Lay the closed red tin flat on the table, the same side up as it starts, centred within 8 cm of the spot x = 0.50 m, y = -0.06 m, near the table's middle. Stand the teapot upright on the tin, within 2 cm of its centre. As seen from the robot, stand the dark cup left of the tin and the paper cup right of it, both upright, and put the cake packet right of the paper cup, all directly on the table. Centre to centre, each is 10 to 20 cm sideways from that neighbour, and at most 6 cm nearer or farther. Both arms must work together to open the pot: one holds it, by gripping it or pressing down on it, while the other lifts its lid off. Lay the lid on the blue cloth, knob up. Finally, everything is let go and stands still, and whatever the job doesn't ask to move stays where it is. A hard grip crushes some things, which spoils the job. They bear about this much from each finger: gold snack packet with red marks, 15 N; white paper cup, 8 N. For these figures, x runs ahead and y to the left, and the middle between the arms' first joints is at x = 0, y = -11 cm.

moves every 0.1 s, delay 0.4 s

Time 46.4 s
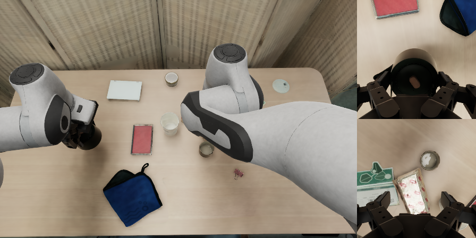C565 R529683334500600500416500446085e556561235 L425684322500600500491500400079e436558223

L533484510500473499490
L534485510500473499490
L535486511499473499490
L535487511499473499490
L535488512499473499490
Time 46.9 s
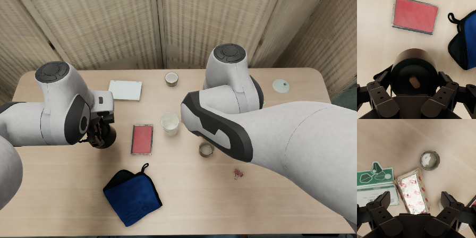C565 R529683334500600500416500446085e556561235 L438684324499600500525501403079e438558223

L535489512499473499490
L535489512499472499490
L535491512499472499490
L535493512499472499490
L532500511498473499490
